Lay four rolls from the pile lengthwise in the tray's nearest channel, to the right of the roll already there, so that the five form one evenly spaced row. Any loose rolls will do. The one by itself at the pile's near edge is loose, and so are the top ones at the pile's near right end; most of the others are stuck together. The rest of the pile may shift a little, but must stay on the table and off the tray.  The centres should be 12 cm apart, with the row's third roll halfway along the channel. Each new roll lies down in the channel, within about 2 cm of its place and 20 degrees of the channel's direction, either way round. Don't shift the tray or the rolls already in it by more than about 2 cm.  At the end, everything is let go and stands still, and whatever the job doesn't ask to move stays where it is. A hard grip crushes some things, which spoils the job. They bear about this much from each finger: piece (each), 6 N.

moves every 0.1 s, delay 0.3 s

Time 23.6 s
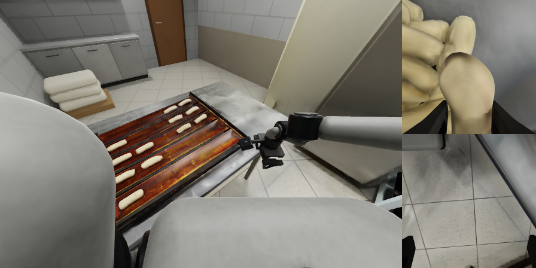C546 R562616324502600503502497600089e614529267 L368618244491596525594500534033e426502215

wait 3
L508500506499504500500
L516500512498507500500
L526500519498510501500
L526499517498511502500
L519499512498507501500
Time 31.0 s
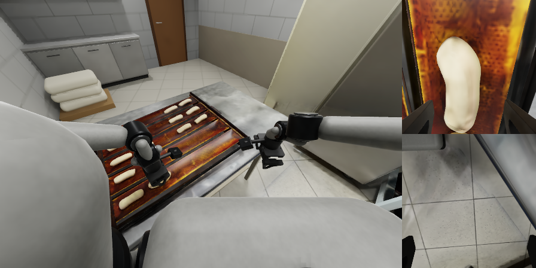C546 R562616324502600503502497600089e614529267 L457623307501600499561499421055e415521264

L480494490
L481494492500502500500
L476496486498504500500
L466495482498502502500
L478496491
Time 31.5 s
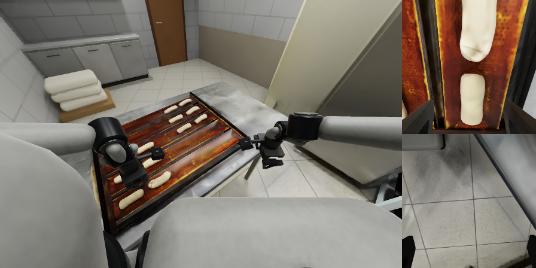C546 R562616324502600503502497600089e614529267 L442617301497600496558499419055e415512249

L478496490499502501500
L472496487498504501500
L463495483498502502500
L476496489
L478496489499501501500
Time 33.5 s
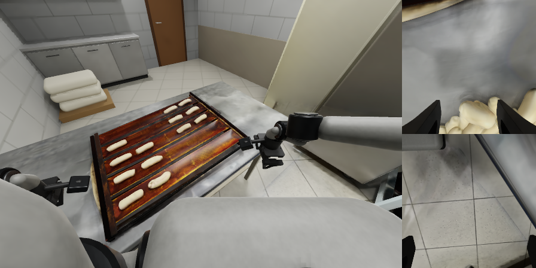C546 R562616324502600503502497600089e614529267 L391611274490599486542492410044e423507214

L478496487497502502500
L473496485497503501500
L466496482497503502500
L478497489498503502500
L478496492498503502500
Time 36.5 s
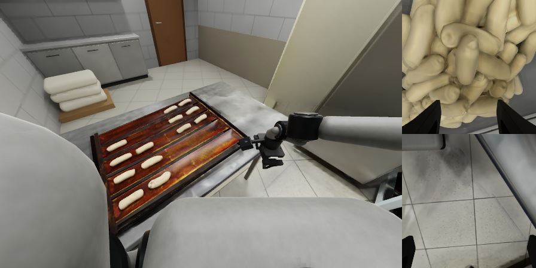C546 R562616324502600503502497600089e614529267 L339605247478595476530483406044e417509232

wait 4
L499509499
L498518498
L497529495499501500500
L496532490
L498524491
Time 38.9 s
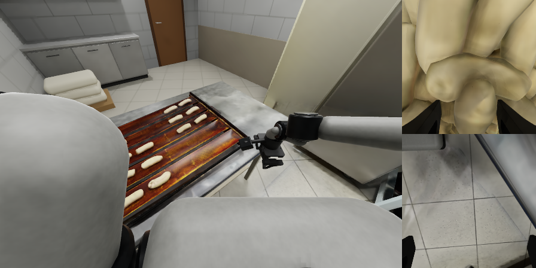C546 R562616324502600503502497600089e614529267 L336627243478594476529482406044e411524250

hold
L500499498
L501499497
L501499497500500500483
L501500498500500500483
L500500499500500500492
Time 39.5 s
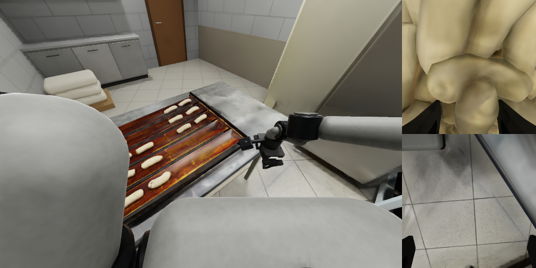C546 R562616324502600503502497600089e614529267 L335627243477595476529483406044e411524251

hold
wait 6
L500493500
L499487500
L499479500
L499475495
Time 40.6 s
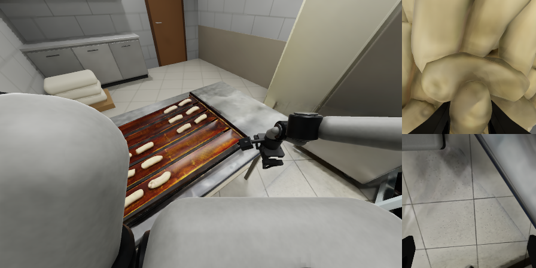C546 R562616324502600503502497600089e614529267 L335626243478595477529484406028e411523249

L499470494
L499467494
L499479495
L499492496
L502500496
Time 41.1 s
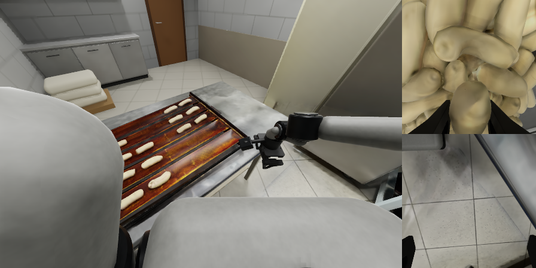C546 R562616324502600503502497600089e614529267 L335614244478595477529484406028e413517244

L502500497
L502500497
L501500497
L501501498
L500500497
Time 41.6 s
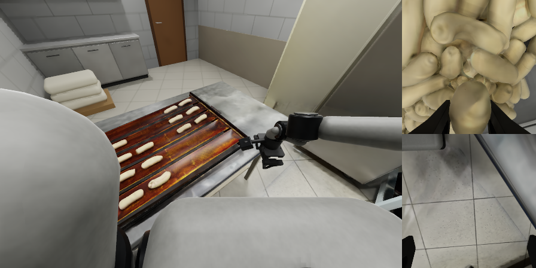C546 R562616324502600503502497600089e614529267 L335611243477595478530485406028e414514241

L500500498
hold
L509500503
L519501508501499500500
L526500514503498501500
L527498512502497501500
L521498509502497501500
L521499510502497501500
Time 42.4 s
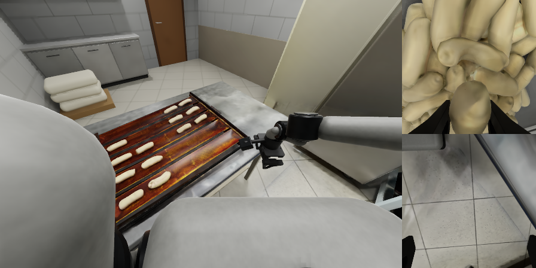C546 R562616324502600503502497600089e614529267 L341613246479595477528484405028e415511236

L527500510502497501500
L532501513502497500500
L518499507502497501500
L518500507501497501500
L525501509501497501500
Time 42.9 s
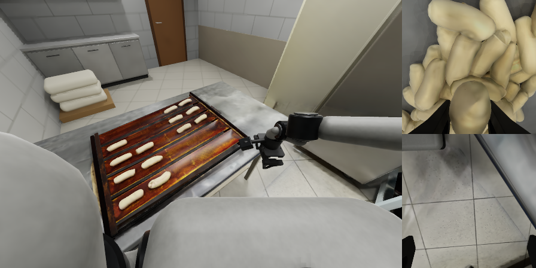C546 R562616324502600503502497600089e614529267 L357613254480596479532486406028e420507222

L534502515502498499500
L519500508
L517500506501497501500
L524501508501496501500
L535503515
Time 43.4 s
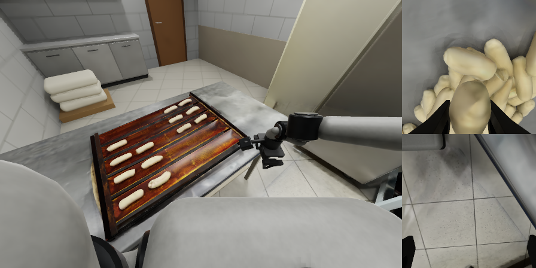C546 R562616324502600503502497600089e614529267 L370613260481596481534488407028e423507216

L520501510501498500500
L519501507501497501500
L525501510501496501500
L536503516502498499500
L520501509
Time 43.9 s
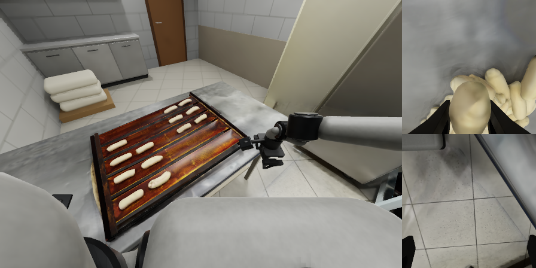C546 R562616324502600503502497600089e614529267 L380613264480596481539490409028e424507213

L521501510
L527501513501497500500
L537503518502498499500
L523502511
L521502511501498499500
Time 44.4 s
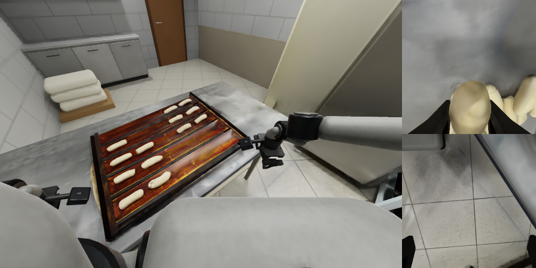C546 R562616324502600503502497600089e614529267 L394614271480596483542492409028e423508214

L526501515502497500500
L536502520502499499500
L523502512
L521501512501499500500
L526501515502497501500
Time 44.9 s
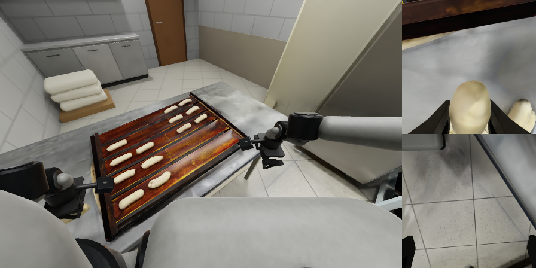C546 R562616324502600503502497600089e614529267 L406615277481597483544493411028e421508219

L535502520
L521500514
L520500514501499500500
L525500516502497500500
L534500521502499500500
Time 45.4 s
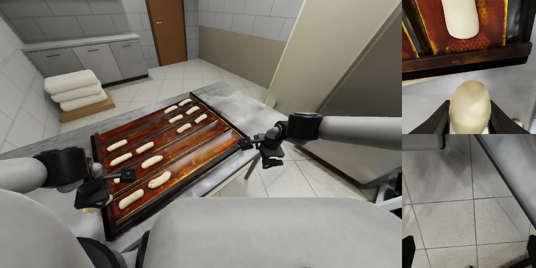C546 R562616324502600503502497600089e614529267 L420615285482597485545494411028e418509231

L522501512
L521502511
L526501514500498500500
L534500521
L522501510500500500500
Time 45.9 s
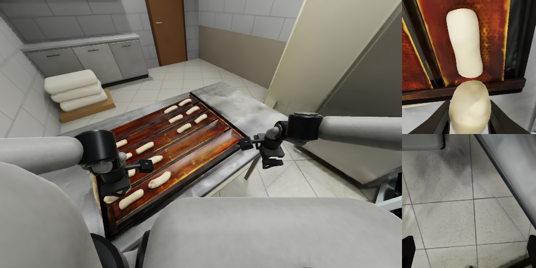C546 R562616324502600503502497600089e614529267 L431615291482597485550496413028e416511245

L520501510
L524500515500498501500e506507533
L532500522502499500500e509509540
L519499515
L518499514
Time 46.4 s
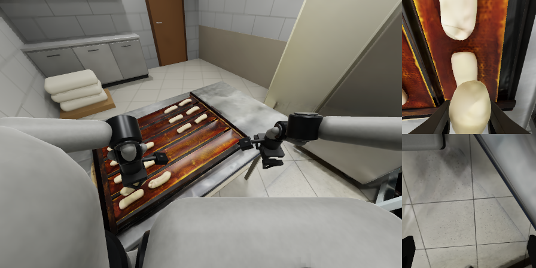C546 R562616324502600503502497600089e614529267 L445615300484598486551496414028e416515259

L522499516
L531499521501499500500
L520501512e514500522
L518501512e518495522
L524497518
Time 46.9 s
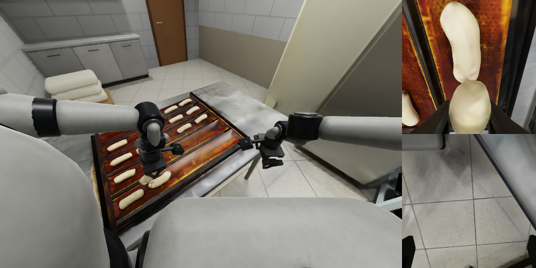C546 R562616324502600503502497600089e614529267 L458614309484598489553499415028e420520274

L533496526503500500500
L521498515
L518505514e524492519
L523510518500498501500e532493524
L530509519
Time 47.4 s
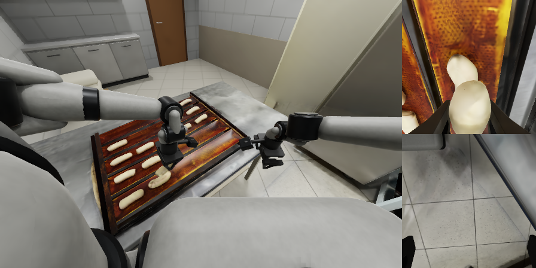C546 R562616324502600503502497600089e614529267 L470614315484598488553499415028e429521286

L522505513
L512510507e518497510
L507515505e518496509
L508514503
L509511503
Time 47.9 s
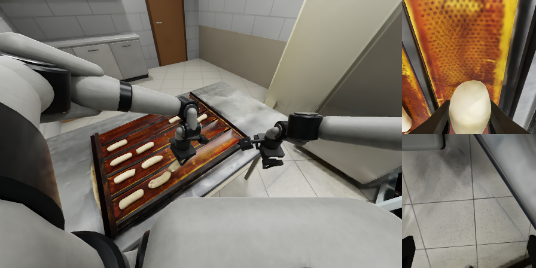C546 R562616324502600503502497600089e614529267 L478619323483598489555500416028e440521294

L506510501
L505509501e514494504
L503507502e516490504
L503503503
L505503503
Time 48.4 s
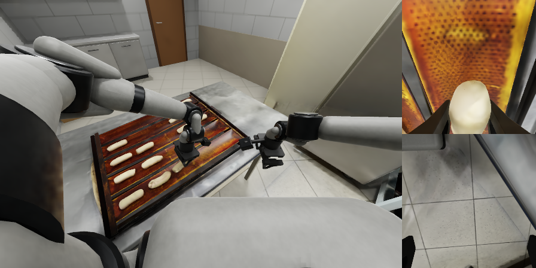C546 R562616324502600503502497600089e614529267 L481626323483598488555499416028e445522297

L504505501
L504505501e512495503
L503504500e513492502
L502501499
hold
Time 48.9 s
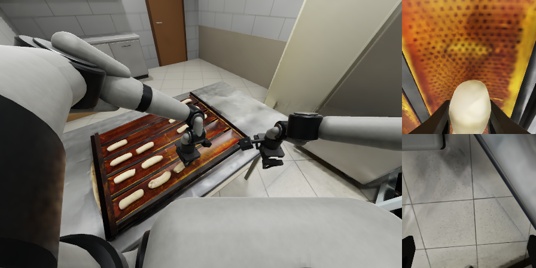C546 R562616324502600503502497600089e614529267 L482628325483598489554500416028e449520299

hold
hold
L500500499500499500528
L500500499500499500528
L499500500501500500516
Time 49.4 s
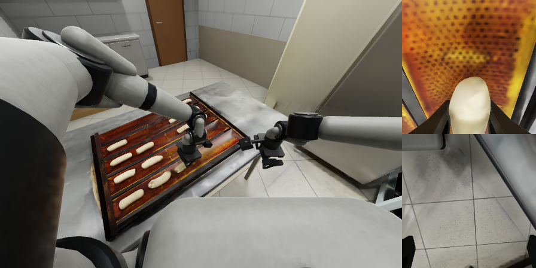C546 R562616324502600503502497600089e614529267 L482628325483598489554500416028e452519299

hold
hold
hold
hold
hold
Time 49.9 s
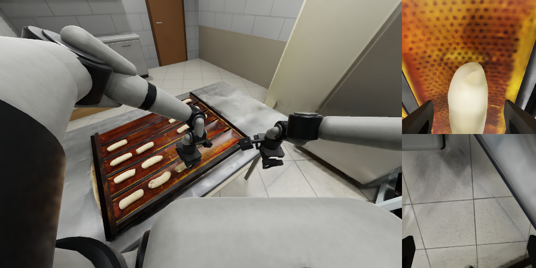C546 R562616324502600503502497600089e614529267 L483628325483598489555500416056e452519299

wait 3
L500489500
L500479500
L494468496
L489463489499500500500
L481474483499502500500e489471477
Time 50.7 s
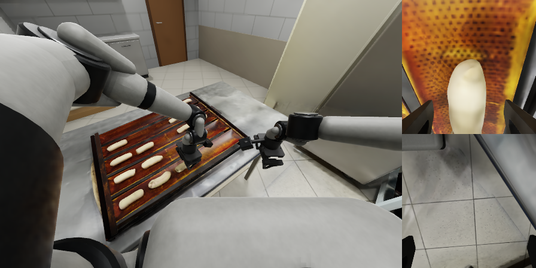C546 R562616324502600503502497600089e614529267 L483625325483598491554501416056e451516297

L475488479500503500500e486478477
L471497476500503500500
L484497487
L484498488500502499500
L479499481500504499500
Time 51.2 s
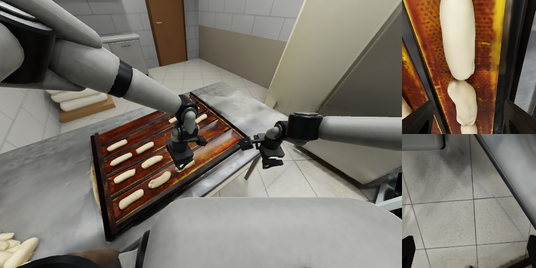C546 R562616324502600503502497600089e614529267 L474615316482598490551501414056e446505288

L471500473499503500500
L482499486
L485498487500502499500e481502481
L480499481500504499500e476502474
L472501474499502499500
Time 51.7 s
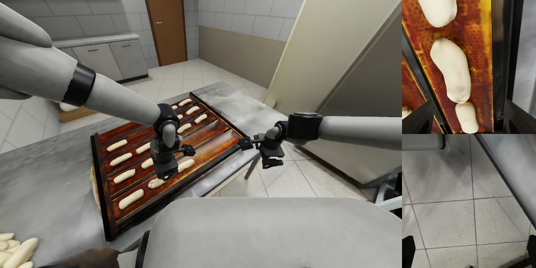C546 R562616324502600503502497600089e614529267 L463615307481598491547500412056e438502278

L480500483
L483498487500501500500
L480498483501504499500e482502466
L472500473499503500500e478504454
L481500482
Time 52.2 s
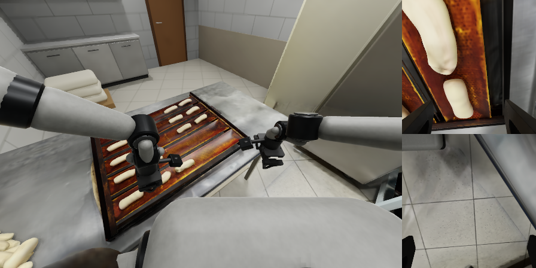C546 R562616324502600503502497600089e614529267 L453615298482598492542500409056e430501266

L482499483499501500500
L477498482501504500500
L472499475500502500500e486515434
L484498487
L483499484500499499490
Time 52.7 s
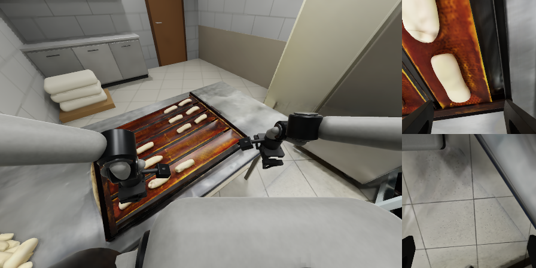C546 R562616324502600503502497600089e614529267 L442615288481598493535500407056e424502249

L477500478499503500490
L472502470499500499495
L484503476
L483502478499499499500
L478500477499503499500
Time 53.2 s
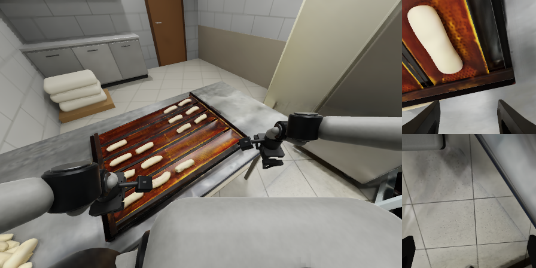C546 R562616324502600503502497600089e614529267 L429614278481598496528501404045e423510217

L471501470499500500500e531495465
L477500480e516483492
L479502478498501501500
L477502475499504500500
L464499472500501502500
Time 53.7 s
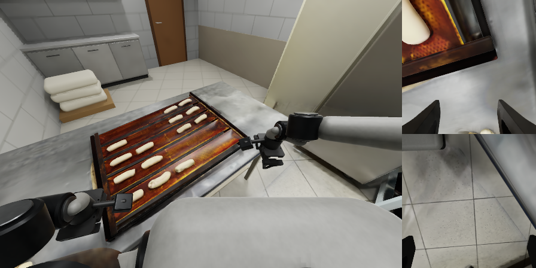C546 R562616324502600503502497600089e614529267 L419615268482598496527501404045e433515196

L476499481e510488498
L478499482500501502500e507485503
L475500477499503501500
L468501469498502501500
L475499480
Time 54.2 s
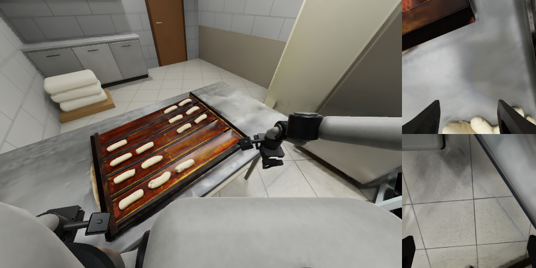C546 R562616324502600503502497600089e614529267 L411615260483599498519501402045e440510192

L477498483500502501500
L474498479500504501500
L464498470499502503500e500490506
L478499481e498491507
L478499481498502501500
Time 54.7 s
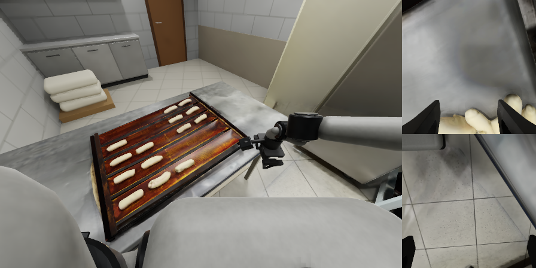C546 R562616324502600503502497600089e614529267 L402616250484599498515501401045e443508192

L475499478499504500500
L467497474499503502500
L478498484499502502500
L482498488499502502500
L482498489500503501500
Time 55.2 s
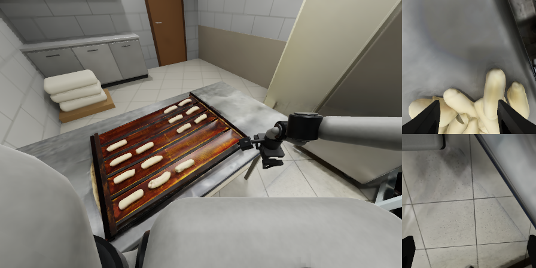C546 R562616324502600503502497600089e614529267 L390616239484599499511501401045e442506193

L481498487
L484498491499502502500
L488498493
L489498493499502501500e495497507
L490498494e495496507
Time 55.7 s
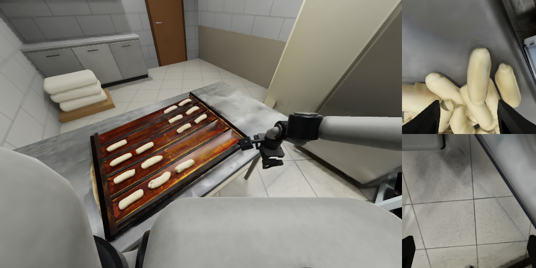C546 R562616324502600503502497600089e614529267 L382616232483599499508501400045e440506195

L491499494
L491498496
L491498495500501501500
L492498495
L493499495
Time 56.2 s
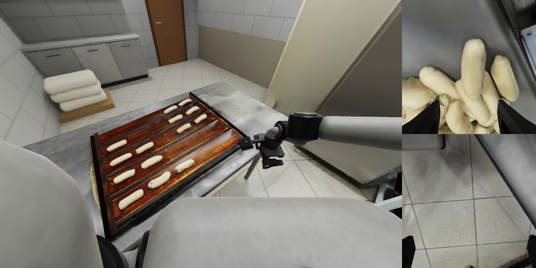C546 R562616324502600503502497600089e614529267 L380616230483599500507501400045e439505196

L495499498
L495499499
L496499498
L496499498
L497499499
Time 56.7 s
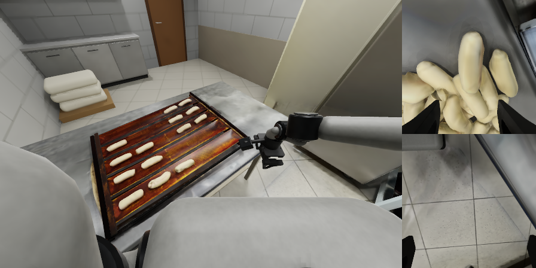C546 R562616324502600503502497600089e614529267 L378615229483599500506502400045e438505197

L498499500
hold
hold
L500509500499501500500
L499518500499502500500
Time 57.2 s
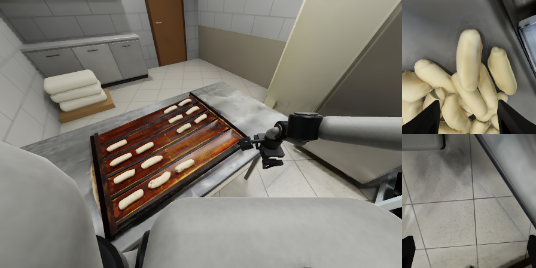C546 R562616324502600503502497600089e614529267 L377615228483598500506501400045e437506198

L500528501
L495529503500502501500
L496521505e480503522
L495515507e481499526
L495516503
L499516498
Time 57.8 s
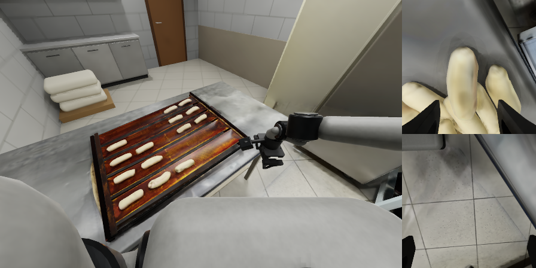C546 R562616324502600503502497600089e614529267 L378628228484599499502499400045e430509204

L495511502
L496509503e482499541
L499509498
L498507498
L497506499
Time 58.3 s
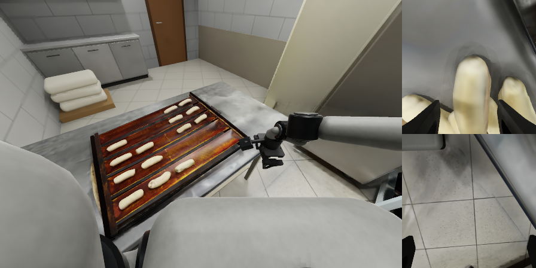C546 R562616324502600503502497600089e614529267 L377634229484599500501500400045e422509218

L498506496
L498505496
L499505496
L499503497e496502512
L499501497e497501508
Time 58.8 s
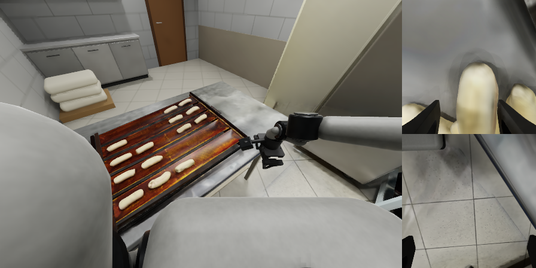C546 R562616324502600503502497600089e614529267 L376637230484599500501501400045e418511228

L500500496
L500500496
L499499498
L499499498
hold
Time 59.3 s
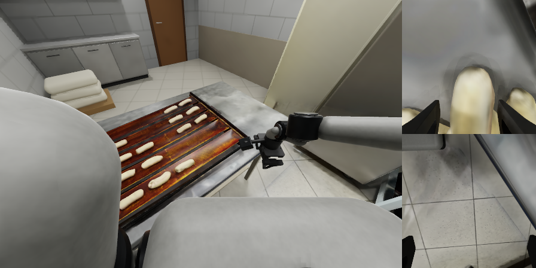C546 R562616324502600503502497600089e614529267 L376638229484599500502500400045e417512232

hold
hold
L500500500500500500484
L500500500500500500484
L500500500500500500493
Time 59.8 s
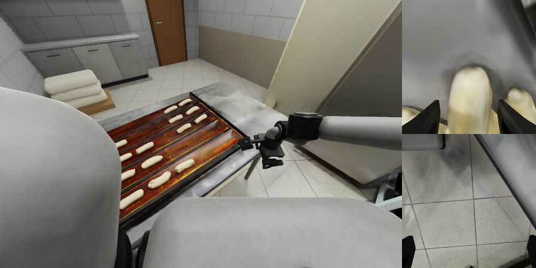C546 R562616324502600503502497600089e614529267 L375638229483599499502500400045e417511232

hold
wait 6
L501494501
L502487502
L501479502
L503476501e515481479
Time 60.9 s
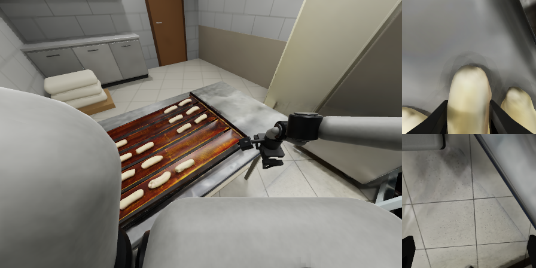C546 R562616324502600503502497600089e614529267 L376638229483599500502500400031e418510230

L504471500e519479480
L506469494
L505480491
L501493494
hold
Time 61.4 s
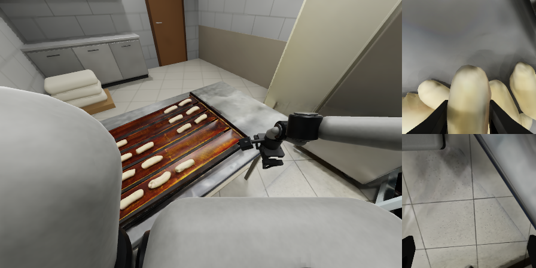C546 R562616324502600503502497600089e614529267 L376626232482598501501501400031e423503221

L502501501
hold
L502500501
hold
hold
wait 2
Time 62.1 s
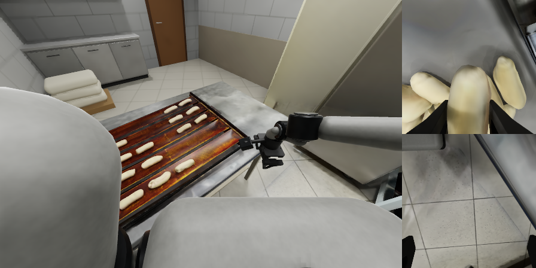C546 R562616324502600503502497600089e614529267 L377623230482598499503500400031e427500216

hold
L506499508501499500500
L513498517501497499500
L518496525501496499500
L517494525501494500500
L516495520501495500500
L515496520501495500500
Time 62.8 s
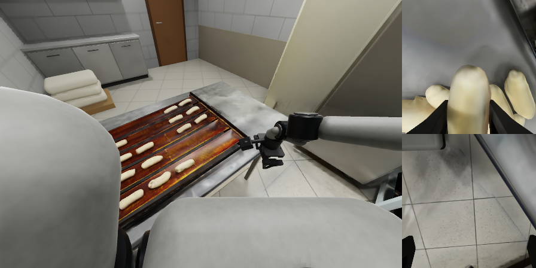C546 R562616324502600503502497600089e614529267 L383623237485599499503500400031e428500215

L517495523501494499500
L521495529502494498500
L512496518501495500500
L512497516500495500500
L516496521500494499500
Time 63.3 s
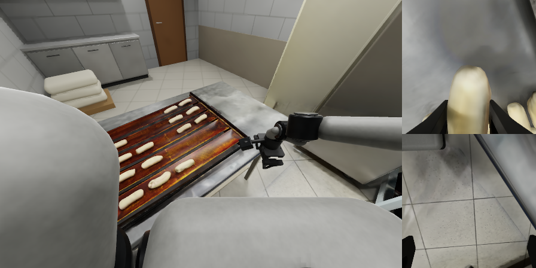C546 R562616324502600503502497600089e614529267 L392621248487599499509500400031e431498213

L523495530502495498500
L514497518501496499500
L515498517501496499500
L519497522501495499500
L526496530501496498500
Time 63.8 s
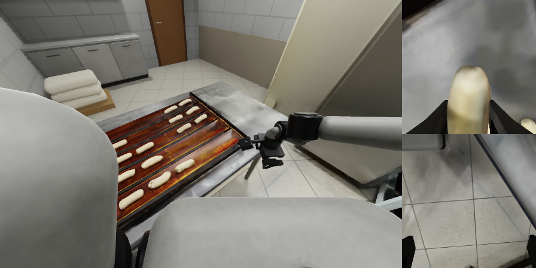C546 R562616324502600503502497600089e614529267 L402619260490599500516501401031e431498212

L516498519500497499500
L517499517500496498500
L521498521500494498500
L528497529501496498500
L519498518
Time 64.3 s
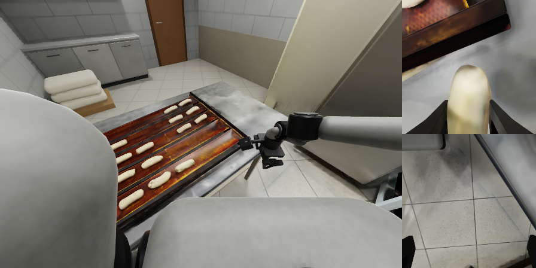C546 R562616324502600503502497600089e614529267 L410618269491600499521501402031e429500214

L519499515500497498500e492509504
L521498519500495499500e489511508
L529498525501496498500
L522500516500498498500
L521499516500498498500
